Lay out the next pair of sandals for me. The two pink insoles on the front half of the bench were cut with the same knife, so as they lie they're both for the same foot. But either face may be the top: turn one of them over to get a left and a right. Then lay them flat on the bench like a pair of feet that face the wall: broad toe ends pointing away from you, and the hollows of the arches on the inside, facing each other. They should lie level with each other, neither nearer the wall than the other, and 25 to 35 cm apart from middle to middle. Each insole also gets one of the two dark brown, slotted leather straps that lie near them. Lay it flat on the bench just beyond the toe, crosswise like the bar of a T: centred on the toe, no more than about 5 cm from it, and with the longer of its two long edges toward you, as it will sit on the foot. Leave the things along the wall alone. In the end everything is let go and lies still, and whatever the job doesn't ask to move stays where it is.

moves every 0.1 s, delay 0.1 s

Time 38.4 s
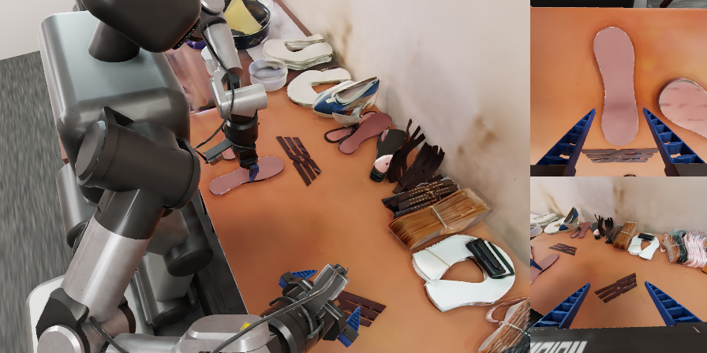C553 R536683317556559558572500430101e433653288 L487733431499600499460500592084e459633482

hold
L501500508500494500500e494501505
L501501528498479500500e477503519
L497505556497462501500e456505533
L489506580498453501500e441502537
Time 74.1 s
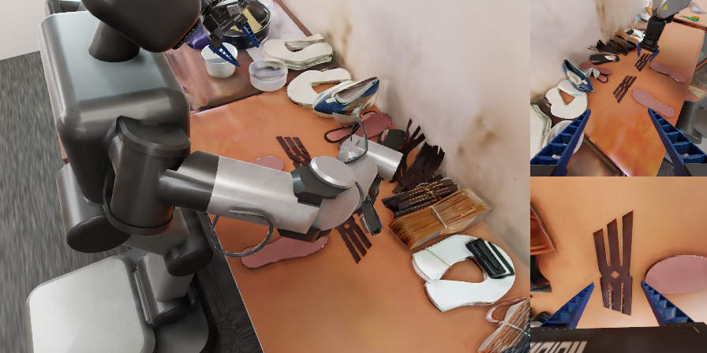C553 R558728386499600500408499461086e525631338 L490666483566565461450500414100e382626495

R502428501e509459479
R500450498e504472485
R501477499e501488494
R500494501
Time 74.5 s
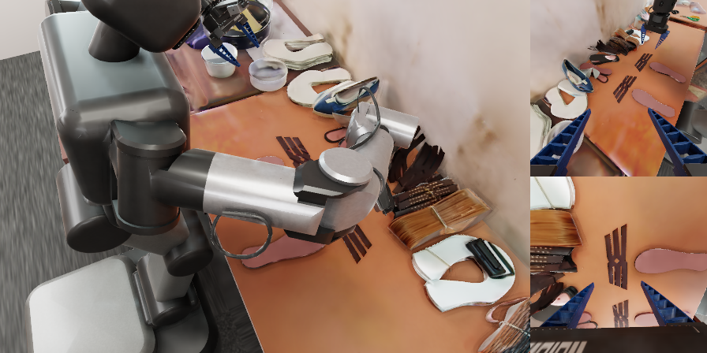C553 R558708386500600500408500460086e527619332 L490666483566565461450500414100e382626495

R500498501
R500498501
R500498501
R500498501
R501498500
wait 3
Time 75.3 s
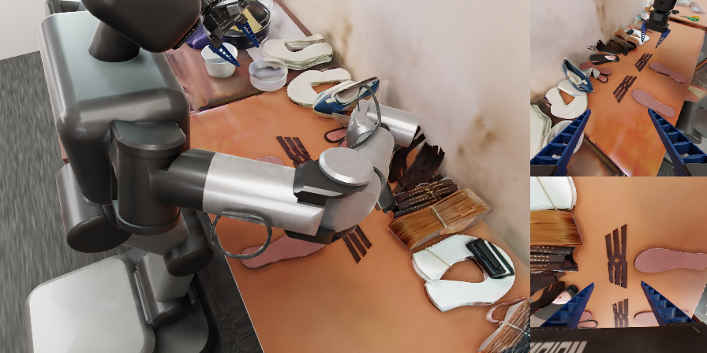C553 R558707386500600501408500460086e527619331 L490666483566565461450500414100e382626495

hold
hold
hold
hold
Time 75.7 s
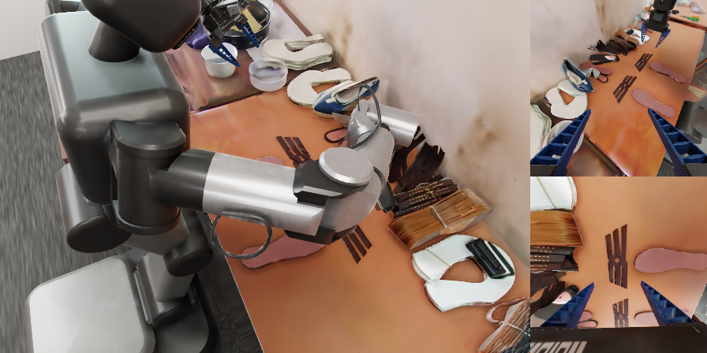C553 R558707386500600501408500460086e527619331 L490666483566565461450500414100e382626495

hold
hold
hold
hold
